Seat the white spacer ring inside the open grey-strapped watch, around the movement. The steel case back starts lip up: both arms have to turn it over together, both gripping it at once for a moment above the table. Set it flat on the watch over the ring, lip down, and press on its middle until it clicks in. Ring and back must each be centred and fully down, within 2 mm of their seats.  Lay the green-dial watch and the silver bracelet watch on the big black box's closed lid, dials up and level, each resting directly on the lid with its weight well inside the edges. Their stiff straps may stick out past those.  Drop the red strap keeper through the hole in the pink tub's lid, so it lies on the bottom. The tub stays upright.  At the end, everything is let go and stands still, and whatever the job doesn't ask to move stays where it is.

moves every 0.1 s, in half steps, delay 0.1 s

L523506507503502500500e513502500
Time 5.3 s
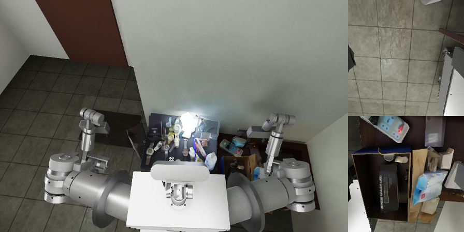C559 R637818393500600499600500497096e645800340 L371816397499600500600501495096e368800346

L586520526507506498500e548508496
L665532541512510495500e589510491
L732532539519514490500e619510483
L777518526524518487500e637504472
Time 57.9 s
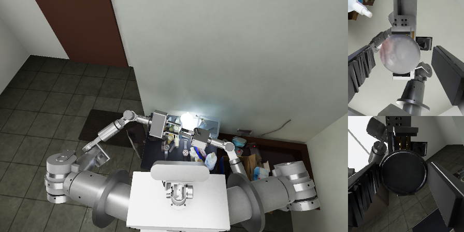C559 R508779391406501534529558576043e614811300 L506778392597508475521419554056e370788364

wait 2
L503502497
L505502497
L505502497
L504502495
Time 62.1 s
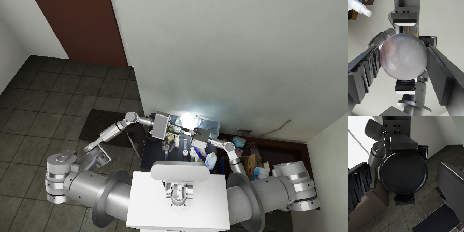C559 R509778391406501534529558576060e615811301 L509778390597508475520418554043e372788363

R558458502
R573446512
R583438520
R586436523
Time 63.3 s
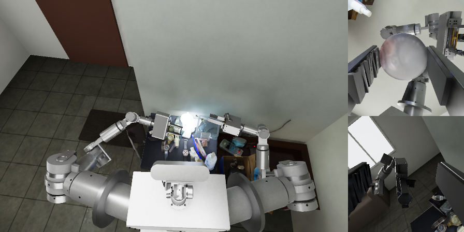C559 R549748398406501535529558576060e637808322 L509778390597508475520418554043e374788364

L508514491503504505500e507498504
L533556465513512516500e529494509
L557608433526524528500e557488517
L565652408540536539500e581480522
L554678402552544547500e600472522
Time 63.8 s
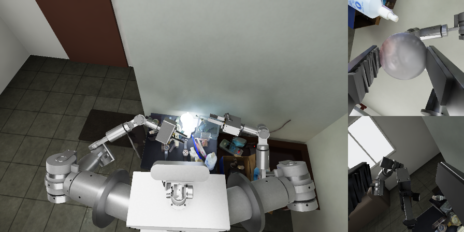C559 R549748398406501535529558576060e637808322 L518797379589528465541416537043e382786366

L532688417561548552500e611464518
L507686448570554557500e619456514
L484662494576556556500e621450509
L470622535577552552500e608450500
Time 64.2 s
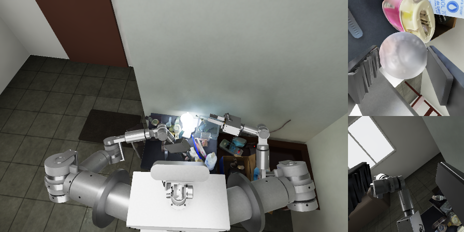C559 R549748398406501535529558576060e637808322 L521839365552578464575439476043e405778369

L469580568575546548500e597450494
L477538583564538539500e582456491
L486508572548526527500e557466491
L494498547531516516500e534478494
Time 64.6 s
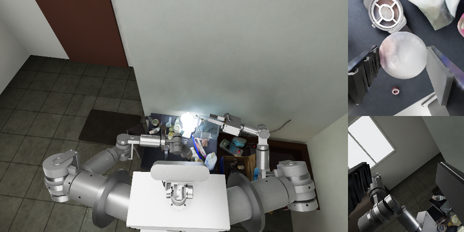C559 R549748398406501535529558576060e637808322 L515854380515599501573490432043e424768368

L499496517512506505500e513492498
hold
hold
hold
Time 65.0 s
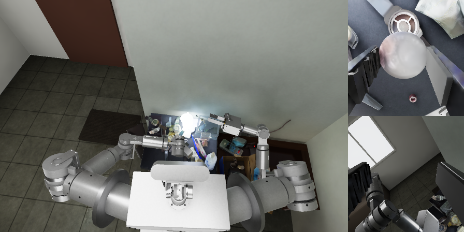C559 R549748398406501535529558576060e637808322 L514854384511599509569499428043e428766367

hold
L503510500e510498495
L510532501497502503500e529492485
L516550509e548486475
L523550519e552484470
L521536528503498500500e546486471
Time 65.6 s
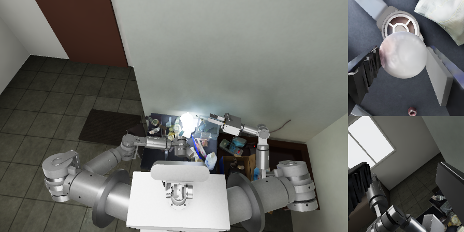C559 R549748398406501535529558576060e637808322 L517862385510599508569499428043e433765364

L516518524e530490481
L506506508e511496493
hold
hold
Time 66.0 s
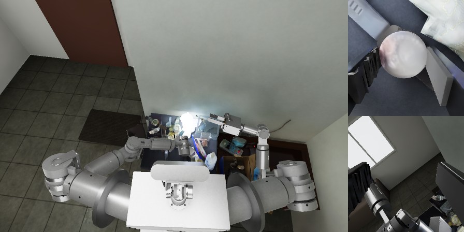C559 R549748398406501535529558576060e637808322 L519866389510599509570500428043e440763360

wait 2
L500502500
L500506500
L500508500
L500508500
L500506500
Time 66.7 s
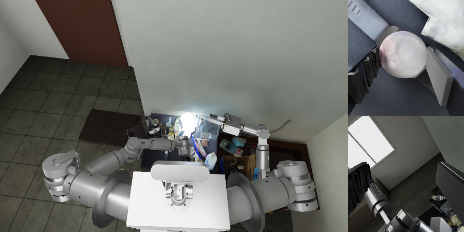C559 R549748398406501535529558576060e637808322 L519867389510599509570500428043e440763360

hold
L498502499501500498514e495498506
L500502500501500498510
hold
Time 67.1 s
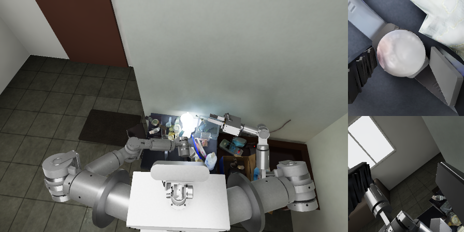C559 R549748398406501535529558576060e637808322 L519867389510599510570500428053e440763360

hold
hold
hold
L502490501
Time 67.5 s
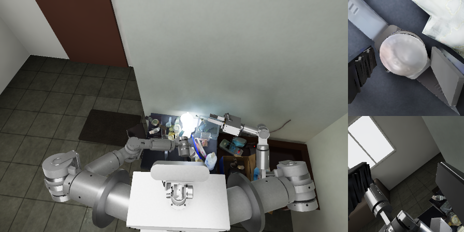C559 R549748398406501535529558576060e637808322 L519867389511599510570500428054e440763360

L505480504
L506468508
L509460508
L506478505
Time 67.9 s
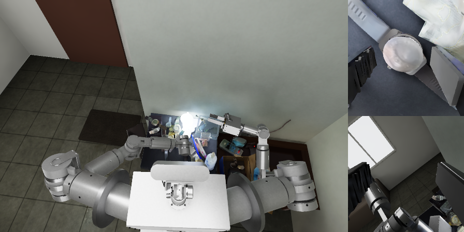C559 R549748398406501535529558576060e637808322 L520862390510599510570500428054e440761362

L502494501
hold
hold
hold
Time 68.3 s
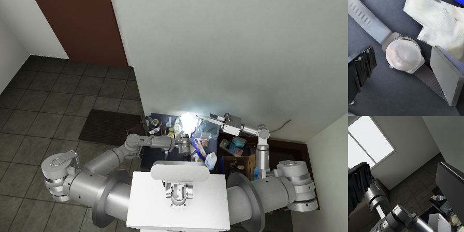C559 R549748398406501535529558576060e637808322 L521860390511599510570500428054e440760363

L500506500500500500460
L500512500500500500460
L500514500500500500472
L500514500500500500483
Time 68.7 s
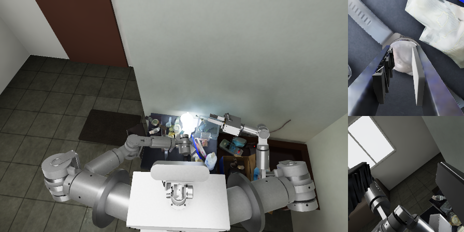C559 R549748398406501535529558576060e637808322 L521862390511599510570500429000e440760362

L501514498
L501514498
L500514500
L498512499
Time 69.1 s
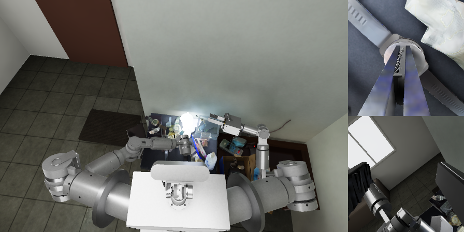C559 R549748398406501535529558576060e637808322 L521865390511599510570500429000e442761360

L500508497
L501504498
L500504500
L500504500
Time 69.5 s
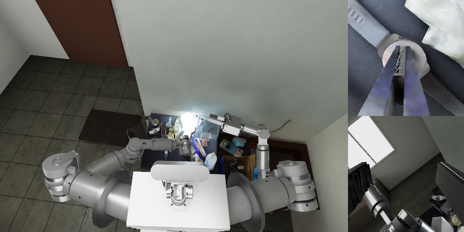C559 R549748398406501535529558576060e637808322 L521866390511599510570500429000e443762358

L501504498
L500504497
L498504499
L500504500e508492499
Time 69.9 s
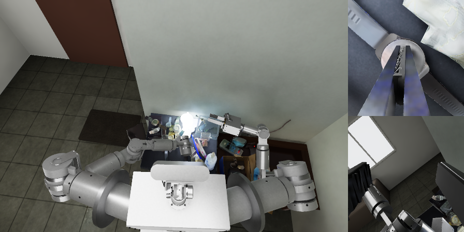C559 R549748398406501535529558576060e637808322 L521867390511599510570500428000e443762357

Le508492499
hold
L500488500
L500476500
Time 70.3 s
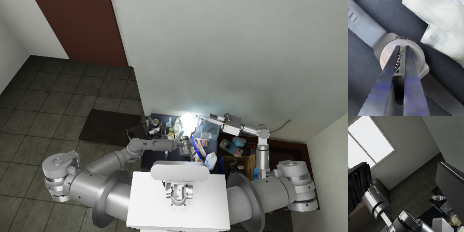C559 R549748398406501535529558576060e637808322 L521867390511599510570500428000e443761358

L500452503500502500540
L500434503500500500540
L500426506500500500539
L500426506500500500520
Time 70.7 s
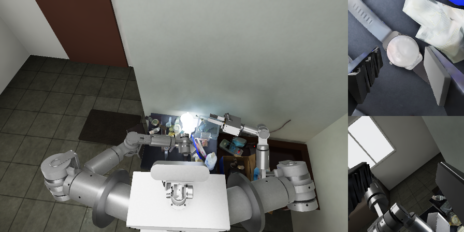C559 R549748398406501535529558576060e637808322 L521854390510599509569500428056e439756366

L500458503500500500505
L502492501
hold
hold
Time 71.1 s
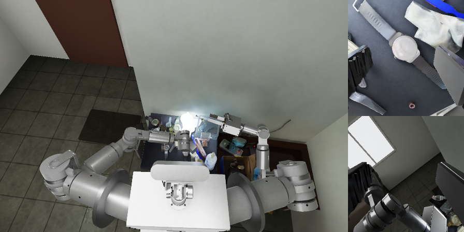C559 R549748398406501535529558576060e637808322 L521849390510599509570500428061e437752370

hold
hold
hold
hold
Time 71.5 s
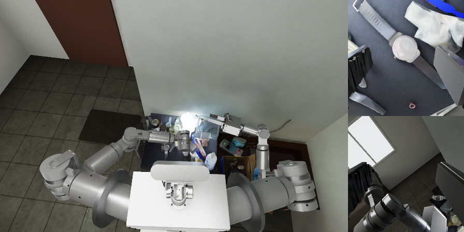C559 R549748398406501535529558576060e637808322 L521849390510599509570500428061e437752370

hold
hold
hold
hold
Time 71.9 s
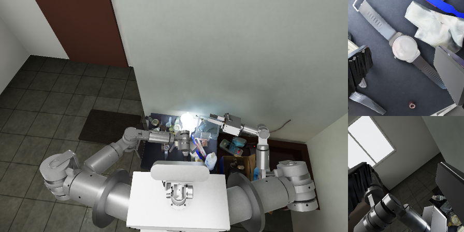C559 R549748398406501535529558576060e637808322 L521849390510599509569500428061e437752370

hold
hold
hold
hold
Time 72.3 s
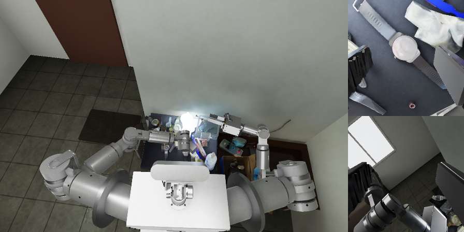C559 R549748398406501535529558576060e637808322 L521849390510599509569500428061e437752370

done
